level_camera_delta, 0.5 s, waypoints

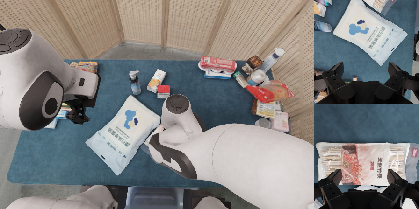R 55 785 189, 0 100 -1, -64 -1 -77, 85. L -238 545 217, 3 100 3, -9 3 -100, 85. Camera 871, -1 92 38, 100 1 0

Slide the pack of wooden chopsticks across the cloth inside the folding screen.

R496514502500499500500
